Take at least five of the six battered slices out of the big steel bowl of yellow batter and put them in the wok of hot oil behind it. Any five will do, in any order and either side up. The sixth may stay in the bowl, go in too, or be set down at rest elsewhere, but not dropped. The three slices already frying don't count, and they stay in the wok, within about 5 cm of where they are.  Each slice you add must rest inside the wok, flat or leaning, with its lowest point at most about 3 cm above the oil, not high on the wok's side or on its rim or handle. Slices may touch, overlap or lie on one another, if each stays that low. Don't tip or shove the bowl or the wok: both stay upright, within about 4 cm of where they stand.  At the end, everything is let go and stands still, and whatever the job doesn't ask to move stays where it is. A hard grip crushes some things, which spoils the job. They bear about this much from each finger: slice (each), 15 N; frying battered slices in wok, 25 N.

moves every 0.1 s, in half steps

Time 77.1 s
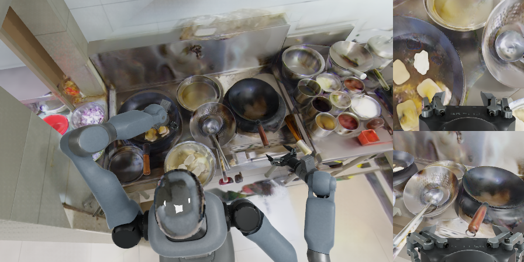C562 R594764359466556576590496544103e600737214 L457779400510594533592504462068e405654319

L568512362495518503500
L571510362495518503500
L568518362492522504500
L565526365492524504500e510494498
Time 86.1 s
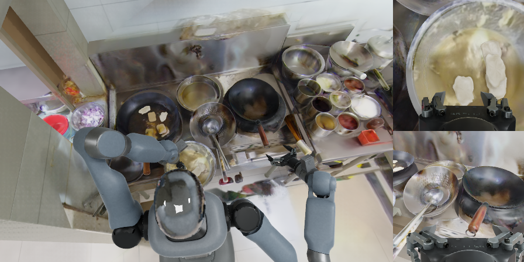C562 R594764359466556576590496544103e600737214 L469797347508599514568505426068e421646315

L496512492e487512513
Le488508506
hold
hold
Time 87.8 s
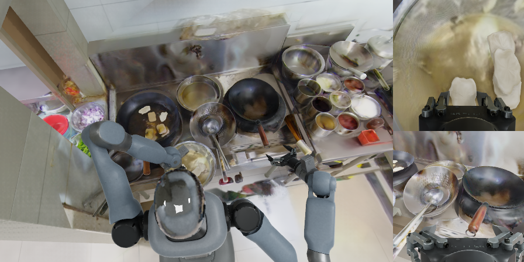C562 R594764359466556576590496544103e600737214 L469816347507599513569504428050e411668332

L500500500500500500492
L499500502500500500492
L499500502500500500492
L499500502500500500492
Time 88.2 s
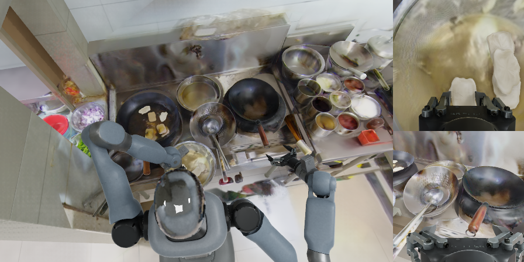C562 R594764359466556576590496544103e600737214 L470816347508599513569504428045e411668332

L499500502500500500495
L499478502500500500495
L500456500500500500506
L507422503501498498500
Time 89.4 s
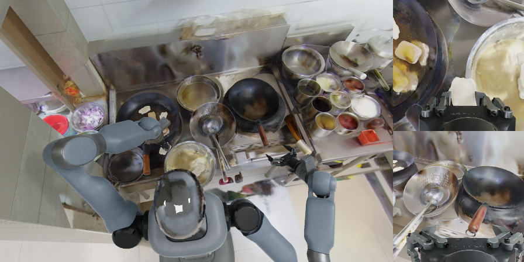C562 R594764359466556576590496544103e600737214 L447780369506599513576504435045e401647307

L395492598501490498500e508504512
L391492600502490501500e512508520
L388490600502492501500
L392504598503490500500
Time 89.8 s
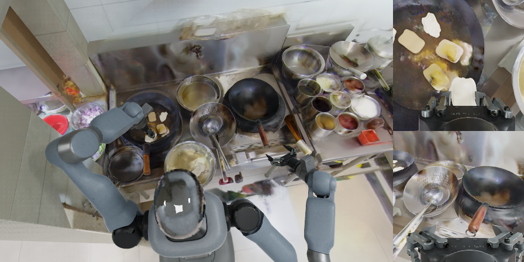C562 R594764359466556576590496544103e600737214 L428779386505599513579504438045e401649310

L392520598503488500500e523534554
L408552585500490500500e540544571
L413572579500494503500
L437580552500496500500
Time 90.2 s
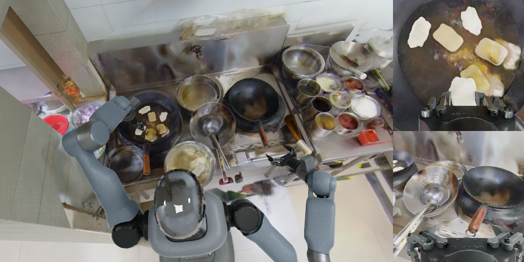C562 R594764359466556576590496544103e600737214 L408789403505599514582504443045e404659323

L459570539503496500500e509554549
L481550523e521534535
L491536511
L498528506
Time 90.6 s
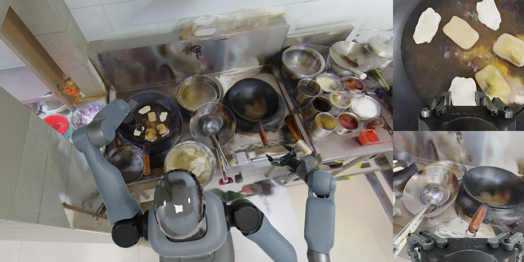C562 R594764359466556576590496544103e600737214 L402802408504599515583505445045e405668330

L500528503
L503516500498498499514
L504506501498498499513
L505498504500500500509
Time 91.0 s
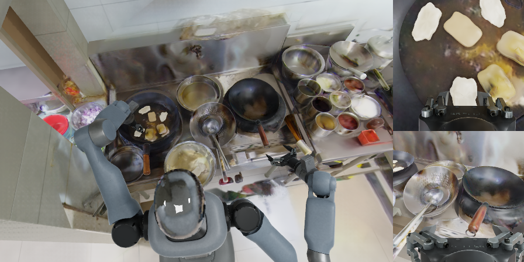C562 R594764359466556576590496544103e600737214 L402805408504599514584504446056e405670331

L506500502
L506500502
L504498501
L503498500
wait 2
L511478493501502498500
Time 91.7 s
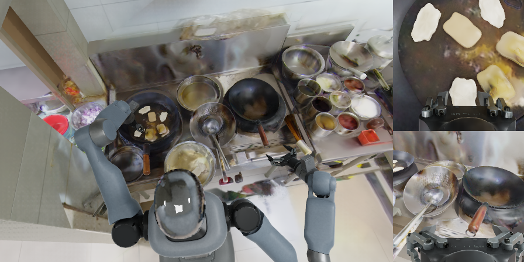C562 R594764359466556576590496544103e600737214 L402805408504599514584504446057e405670332

L517458488
L530428478501504498500
L540410466501506498500
L563408451504508498512
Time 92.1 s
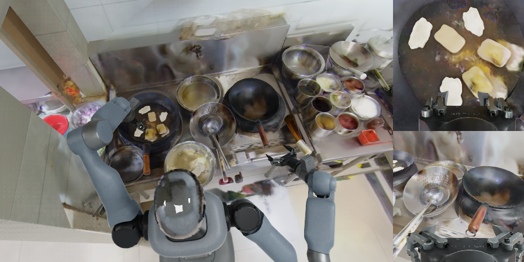C562 R594764359466556576590496544103e600737214 L409789403506599516582504443058e407658323

L578418435503506497512e537416432
L595448417501510496508e537428435
L596472413504514498500
L602496405503512497500
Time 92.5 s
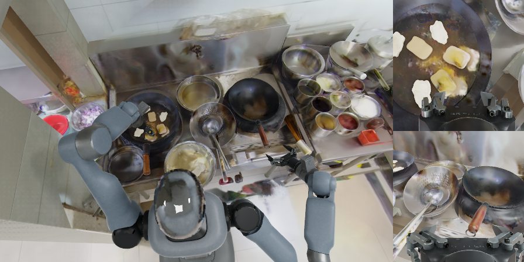C562 R594764359466556576590496544103e600737214 L428779388509598519578505438068e413644310

L606504403501512496500
L603510404500510497500
L604508406501510498500e498482468
L604508406503512497500e489488473
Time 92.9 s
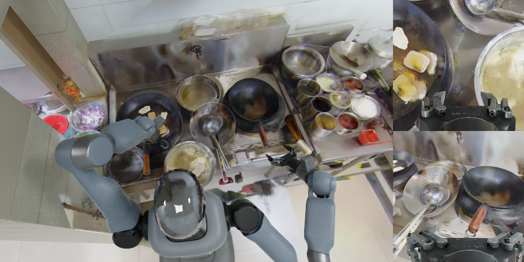C562 R594764359466556576590496544103e600737214 L450779371513597520574505433068e417639303

L607506406501510496500
L604506406501510498500
L601506410504512498500e505496494
L596522410503512497500e493510518
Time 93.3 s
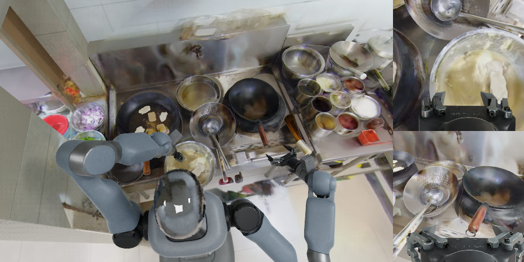C562 R594764359466556576590496544103e600737214 L472781354516596522569505428068e420637301

L598536407501512496500
L575560417498508499500
L554574430e530546581
L529568451e502558584
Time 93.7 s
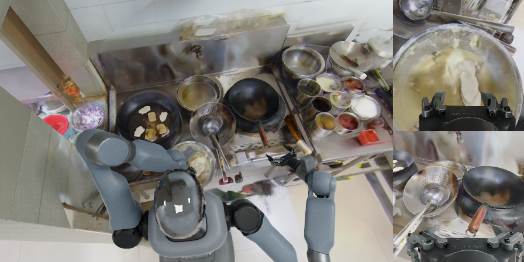C562 R594764359466556576590496544103e600737214 L486792340518596522566505425068e427642311

L519554464
L507530485
L501510493e492514517
Le485508509
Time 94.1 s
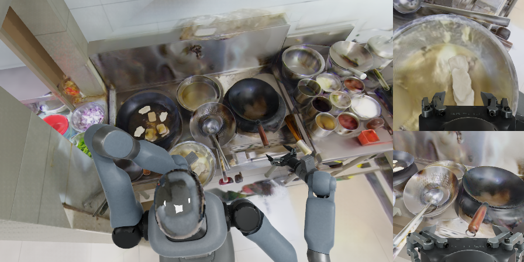C562 R594764359466556576590496544103e600737214 L488797336518596521566504425068e427647318

hold
hold
hold
L503522505500498500495
L508544509500496500495
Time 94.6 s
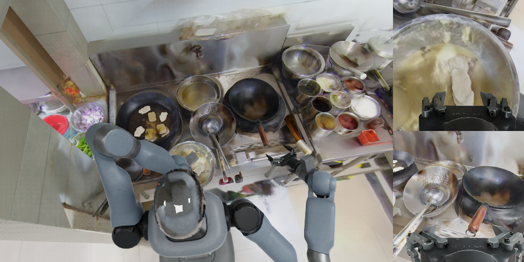C562 R594764359466556576590496544103e600737214 L488800337518596521567504426066e427650321

L510558510500496500492e497570567
L511562514500496500493e486582571
L514550508498496499495
L509534508
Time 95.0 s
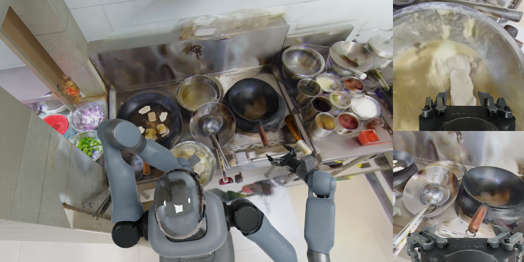C562 R594764359466556576590496544103e600737214 L490811339518596522568504427058e427663332

L504524508500498500492e472552531
L502522507500498500495e457560534
L506512502498498499492
L504504501500500500492
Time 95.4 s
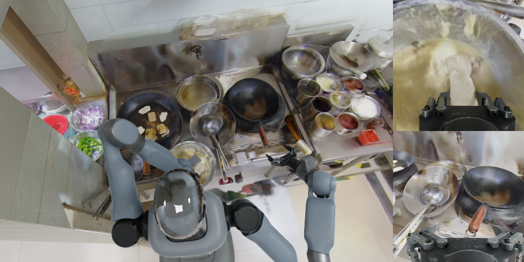C562 R594764359466556576590496544103e600737214 L491814339518596522569504427050e423670336

L502500504501500498492
L502500501500500500492
L498500499500500500492
L500500500500500500492
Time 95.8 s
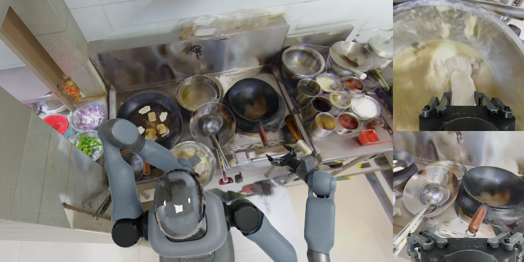C562 R594764359466556576590496544103e600737214 L491814340518596522569504427041e423670336

L500500500500500500492
L499500502500500500492
L500500500500500500495
L499478502500500500495
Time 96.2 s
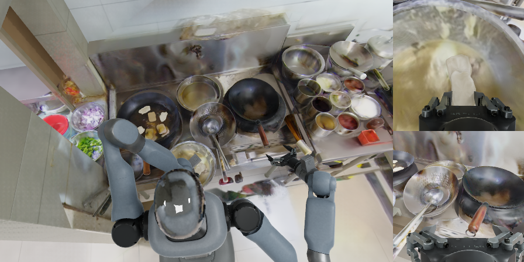C562 R594764359466556576590496544103e600737214 L491814340518596522569504427041e423670336

L499456502500500500506
L497426510e433476469
L490408512e412474460
L478392531501502498500
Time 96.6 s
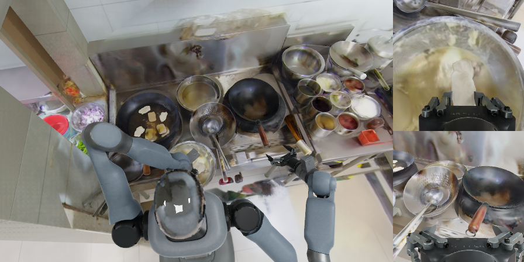C562 R594764359466556576590496544103e600737214 L488799341517596521568504427041e410664328

L465382544
L441402573504490498500
L423430592506478499500
L408464601504474501500e474466443
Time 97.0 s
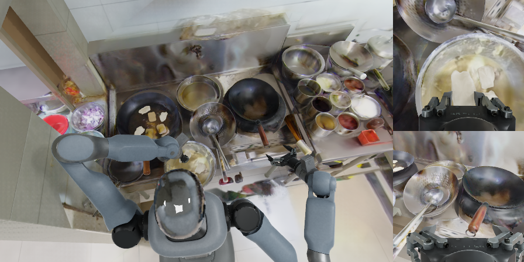C562 R594764359466556576590496544103e600737214 L475782355515596523574504433041e395656314

L407482605506474499500e495466458
L396490609506474502500
L399492606504474501500
L402492606506474499500e509488492
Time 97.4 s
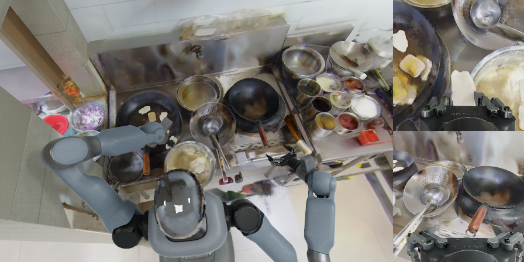C562 R594764359466556576590496544103e600737214 L457780374510595528584507445041e392654309

L402494606504474501500e531480500
L396490609505474504500
L397490612504474501500
L398494608504474501500e531502525
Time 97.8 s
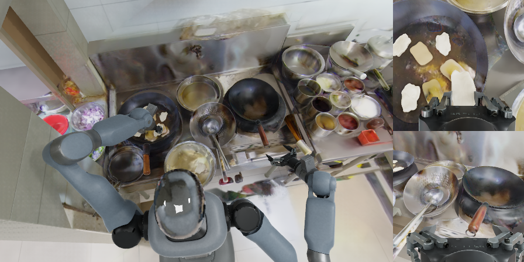C562 R594764359466556576590496544103e600737214 L435780396504595531593508464041e395654312

L398494608504474501500e546498532
L399506606506472502500
L397524605506468502500
L412556591506472502500e515558564
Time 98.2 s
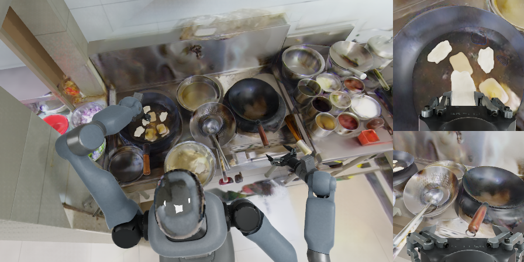C562 R594764359466556576590496544103e600737214 L416784417497594534598509484041e400659321

L425576581506476502500e514570565
L446578554502482501500
L461568538502484501500
L481546526502490501500
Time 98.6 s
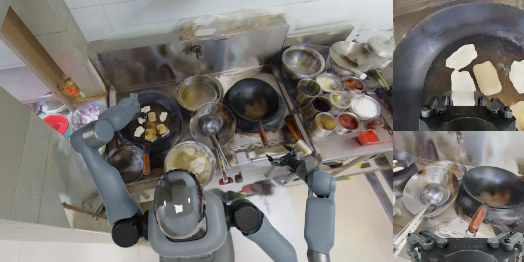C562 R594764359466556576590496544103e600737214 L406798426492593535599510497041e401671331

L493536512
L497528507e479530506
L499528504e475530503
L502518501501500498517
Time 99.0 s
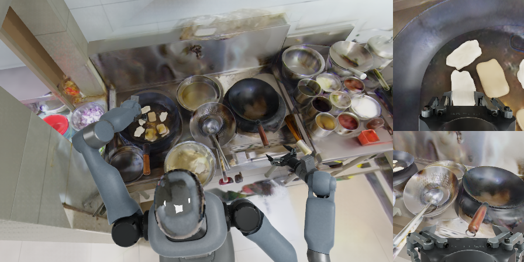C562 R594764359466556576590496544103e600737214 L405805428491593535599510498042e399677333

L503504503501500498517
L502498501500500500512
hold
hold
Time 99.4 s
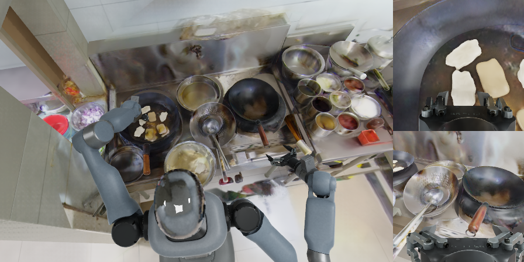C562 R594764359466556576590496544103e600737214 L405805428491593535599510498056e399677332

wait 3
L508476493500504500500
L517452485500506500500
L532418470498512499500
L546402452498516499500
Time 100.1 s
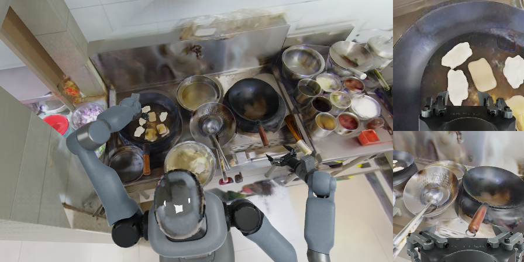C562 R594764359466556576590496544103e600737214 L409793424493593535599510491056e399668327

L570406436498518499512
L586424415497520497512
L600460398494526498508e526428446
L607482393494530498500e535438454
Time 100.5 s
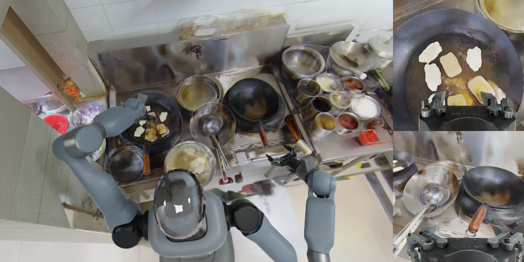C562 R594764359466556576590496544103e600737214 L427779408500594534597509476068e401654315

L606502388494528501500
L605508389496524499500
L609510387494524498500
L606510388494522501500
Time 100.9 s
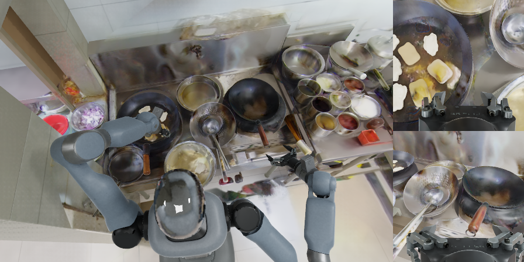C562 R594764359466556576590496544103e600737214 L449779387506595531591507459068e406646309

L605508389494522501500
L606508388496524499500e516488490
L604506391496524499500e510496498
L608508389496524499500
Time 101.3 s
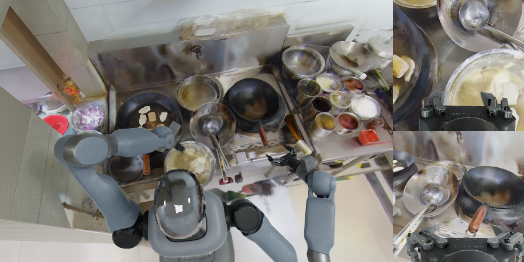C562 R594764359466556576590496544103e600737214 L471780365512595527584505445068e412644309

L604520396496526499500
L601534397496528499500e531520541
L584564419497516500500e535546572
L571590434496506499500
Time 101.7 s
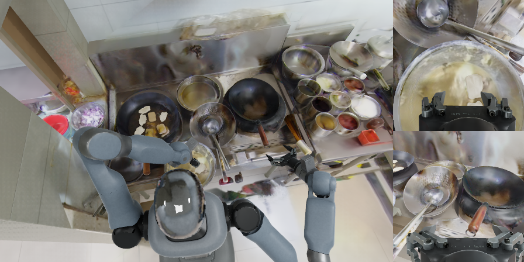C562 R594764359466556576590496544103e600737214 L490789349516596525575505435068e420648317

L544584456
L524564476e515564564
L511532493e490546541
L506510492
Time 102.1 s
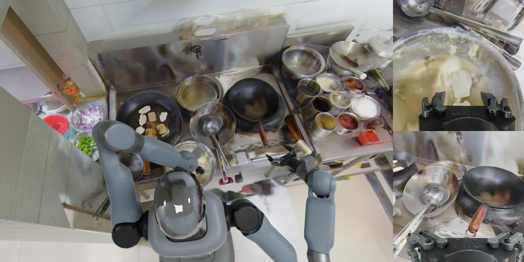C562 R594764359466556576590496544103e600737214 L495800344516596523575504434068e426657328

hold
hold
hold
L505522507500500500495
L508544512500502500495
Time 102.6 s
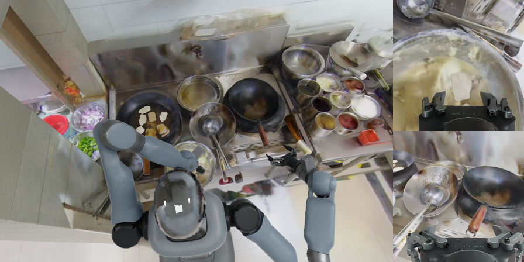C562 R594764359466556576590496544103e600737214 L496802345516596524575504433065e426660330

L508560512500504500495e495570550
L510562513500504500500e484584554
L511550506
L508534506
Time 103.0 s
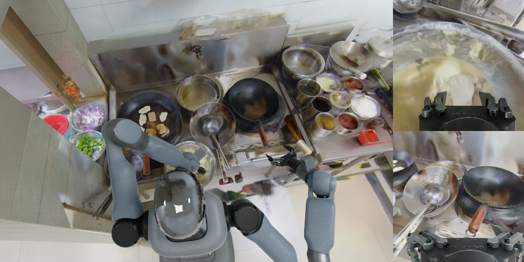C562 R594764359466556576590496544103e600737214 L498813347517596523573504432062e425672338

L505526507500502500495e478554524
L502524504500502500495e464562525
L503516500498498499492
L504504498498500499492
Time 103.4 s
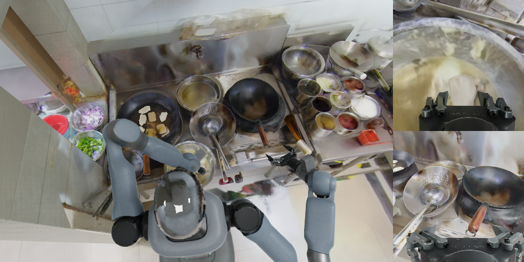C562 R594764359466556576590496544103e600737214 L498817348517596523573504431056e422680341

L503500500500500500492
L501500498500500500492
L501500498500500500492
L501502498500500500492
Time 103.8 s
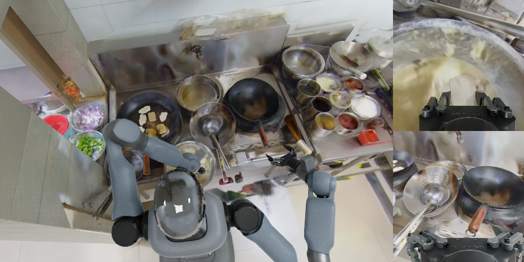C562 R594764359466556576590496544103e600737214 L498816348517596523573504431046e422680341

L501502498500500500492
L498502499499500502492
L498502499499500502492
L498500499500500500495
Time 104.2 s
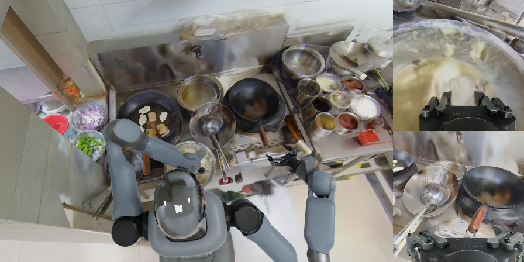C562 R594764359466556576590496544103e600737214 L499816348517596523573504431043e422680341

L498500499500500500495
L498480499500500500506
L497458500
L491426505499502502500e442478479
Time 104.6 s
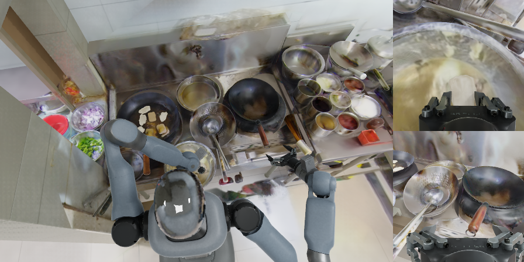C562 R594764359466556576590496544103e600737214 L497811348516596522572504431043e419676339

L482408506497506503500e427472469
L472388513497506503500
L461376520497508503500
L436392544499500502500
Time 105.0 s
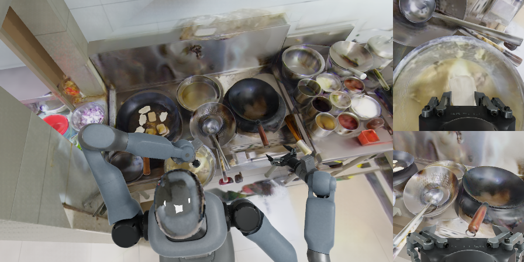C562 R594764359466556576590496544103e600737214 L489790350513598518569504428043e404667329

L416416563502492501500e437436419
L399450578503486500500e451448427
L390472589506482499500
L387490586503480500500
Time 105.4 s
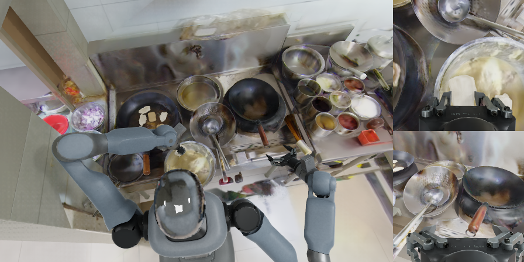C562 R594764359466556576590496544103e600737214 L469781365512597520575504434043e393659316

L391490587501482498500e501460457
L387488592503482500500e508462465
L383488594504480501500
L386490590504480498500
